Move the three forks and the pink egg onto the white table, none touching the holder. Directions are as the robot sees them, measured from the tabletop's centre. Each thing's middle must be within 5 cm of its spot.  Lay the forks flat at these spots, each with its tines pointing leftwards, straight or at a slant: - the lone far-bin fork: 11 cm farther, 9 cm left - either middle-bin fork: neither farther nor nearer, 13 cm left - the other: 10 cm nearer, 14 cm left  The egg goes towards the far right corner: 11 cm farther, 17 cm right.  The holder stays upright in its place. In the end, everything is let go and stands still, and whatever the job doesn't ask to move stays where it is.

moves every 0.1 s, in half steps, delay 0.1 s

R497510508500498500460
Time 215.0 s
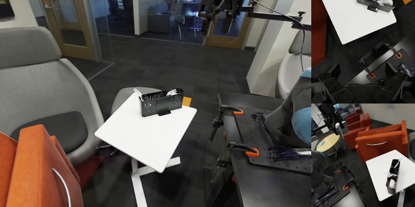C537 R538525364496600500579503562085

R495520518500496500460
R489546539504476502460
R485564550507456502461
R482574558511428504476
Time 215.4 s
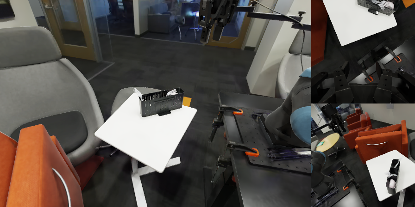C537 R536531370495600502570502572041

R484572557514412504488
R485570556515402508500
R485570553514400509500
R485568553509400513500
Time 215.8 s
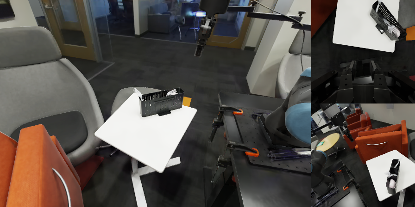C537 R532543380487599507519496598028

R484568551508400515500
R484570551505402517500
R483570550503402516500
R485570550500400516500
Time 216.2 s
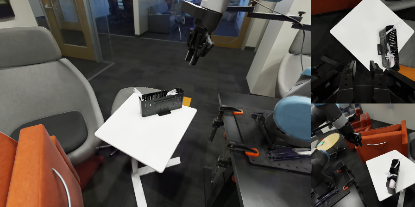C537 R529555390475597499458490590028

R485568550498400515500
R487568549493400517500
R484568549490400516500
R487568549488400513500
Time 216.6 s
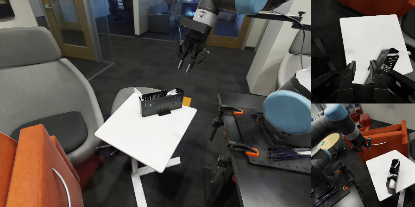C537 R526566399472594479414485548028

R487568549486400512500
R488566550484402509500
R488566550483400507500
R488566550483400505500
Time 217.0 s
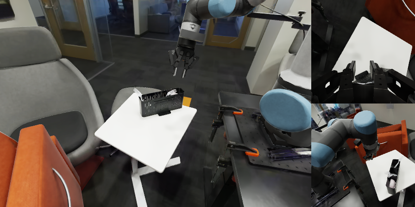C537 R523578409487589457402481490028

R490566549481400503500
R488568550483402499500
R488568553483404496500
R486574557488424495500
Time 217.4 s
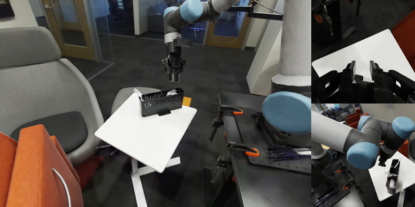C537 R521590419517584449426476437028

R486578563488442495500
R488562550495472497500
R492542536497488497500
R498518513
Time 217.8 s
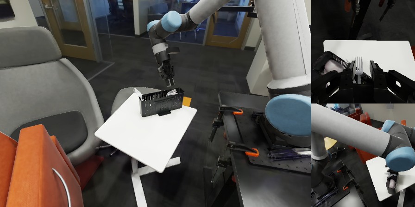C537 R518600428531582451443474422028

R501510504
R503504497
R503502497
R503502497
R503502497
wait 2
R508514493
R514524488
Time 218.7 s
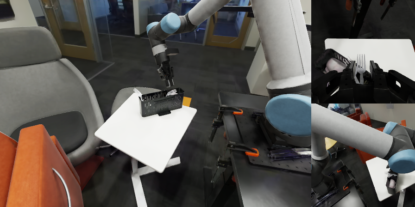C537 R518602429531581451443475422028

R518538479
R520542477
R517536480
R511526485
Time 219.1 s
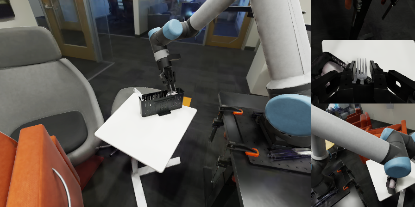C537 R522609425531581451443475422028

R505514493498500501472
R503508497498500501472
R500502500498500501475
R500500500500500500481
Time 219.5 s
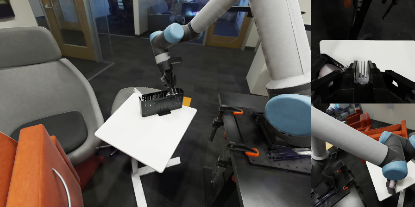C537 R522611424531581450443474422020

R500500500500500500481
R500500500500500500481
R502486499
R504472499
R514434501
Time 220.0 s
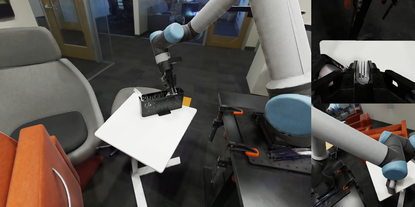C537 R523609424531581450443474422020

R521406503
R525384504
R521384503
R514410504
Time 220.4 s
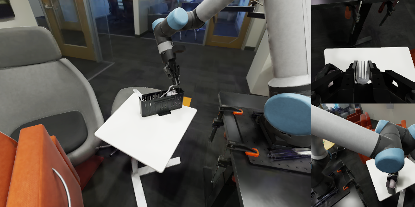C537 R527591424531581450443474422020

R505436503
R501470504
R500484503
R500494503
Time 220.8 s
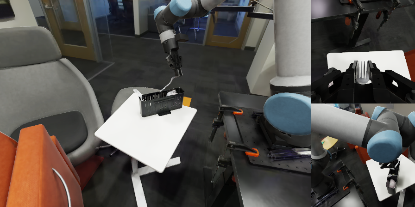C537 R527584424531581450443474422019

R500494503
R500494503
R501494502
R501496502
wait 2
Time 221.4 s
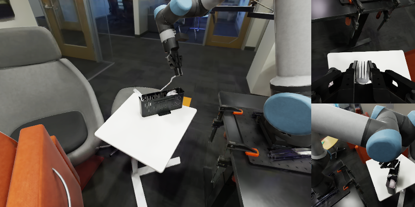C537 R527583424531581450443474422019

hold
R494498490
R487496479
R466494450504510505490
R452494427509518508490
R430502396522536516490
R421510383531548520490
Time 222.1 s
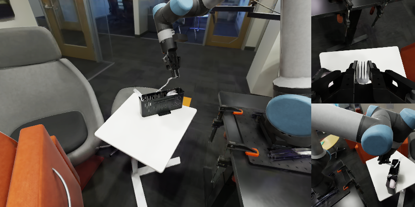C537 R520583413523585452436476427019

R415524373538560522490
R417534376541562520490
R418550380543562516490
R421560383545562511490
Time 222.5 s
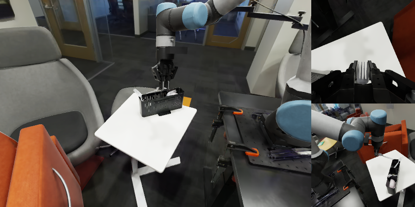C537 R505588392496596473415483450019

R426574389544562504490
R433586394545562500490
R440600401546562494490
R445610407546562492490
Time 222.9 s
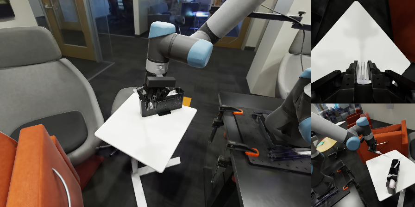C537 R492602373490599505402491483019

R454622421539558487490
R459630429538554485490
R471632446523536487490
R477630456515520492490
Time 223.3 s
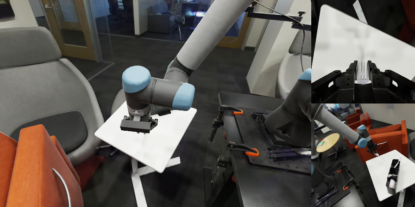C537 R483624360504595530401499516019

R492606475503504497490
R494582484
R500550494
R500534494
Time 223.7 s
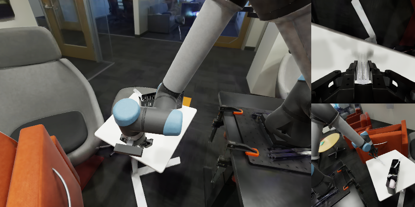C537 R482639358505595531402500518019

R503518495499500498515
R502510496499500498515
R502506496500500500515
R502506496500500500507
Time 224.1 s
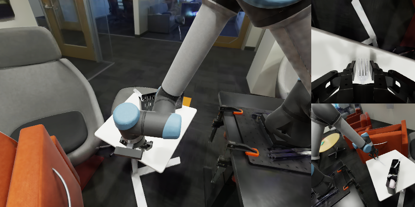C537 R482641357506595531402500518034

R502506496
R502506496
R503504497
hold
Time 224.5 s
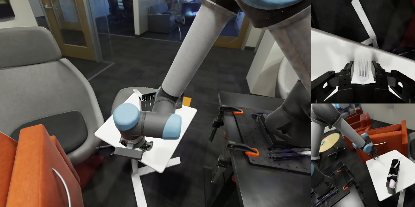C537 R482641357506595531402500518034

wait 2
R502490506
R506482513
R519458539497494500500
R529444560494488500500
R540430582482460497500
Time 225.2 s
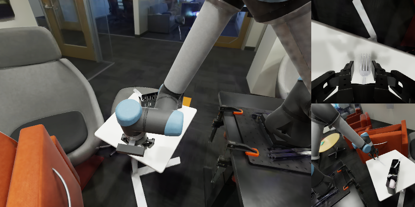C537 R485636362505595530401501515034

R541428589472436495500
R545430596465416491500
R545432596467414487500
R549438598469412480500
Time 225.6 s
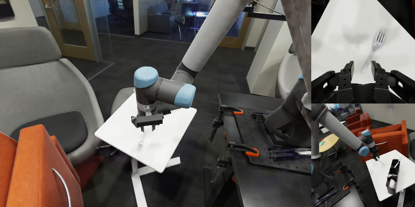C537 R493625378502599512405505469034

R550438600472412477500
R552442601475412471500
R553442603479412470500
R554444604484412466500
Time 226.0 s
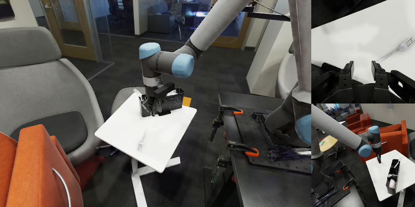C537 R503615396516599499438510423034

R554446607488412465500
R553452605495414464500
R553456605499416466500
R553468600502438475500
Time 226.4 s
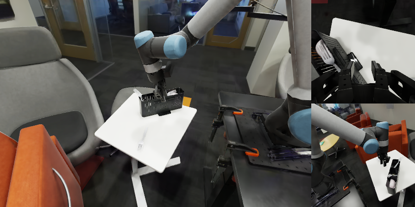C537 R512607414536593509490514401034

R553476597501458480500
R541488571502482490500
R529494549502492496500
R513500521
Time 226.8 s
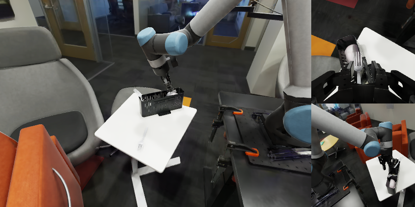C537 R520604427541589517510514402034

R508500512
R503500503
R503498503
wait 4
R504510505500498500500
R509522508502496499500
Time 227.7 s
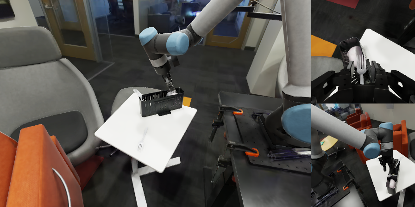C537 R521604429541590517510514402034

R515538511500494497500
R519544510500494497500
R518538508
R514530507
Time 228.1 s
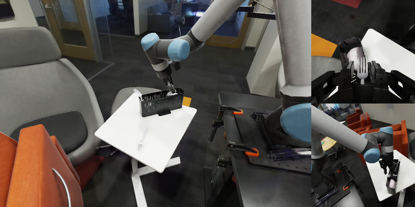C537 R524611431541589519514515402034

R505516503500500500466
R503508500500500500466
R502502499500500500469
R502502499500500500481
